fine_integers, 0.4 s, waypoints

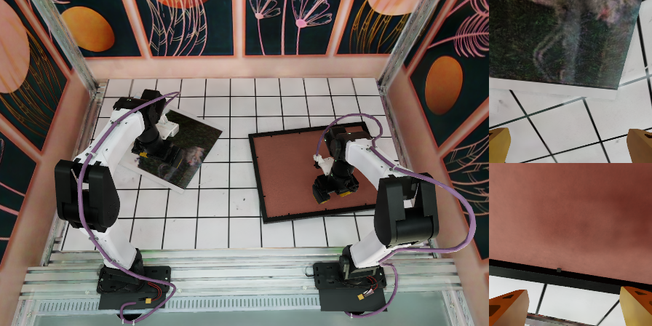R 221 -278 62, -15 -1 -99, 32 -95 -4, 62. L 327 243 124, 5 -1 -100, -37 -93 -1, 78. Camera -165 1 948, 50 -1 -87, -2 -100 0
22129,-27777,6152,-30769,-5101,2326,6208,32726,24316,12444,30806,-5973,758,7846

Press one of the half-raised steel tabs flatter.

19851,-22260,6299,-30112,-6678,2204,6192,32721,24315,12453,30816,-5979,748,7953
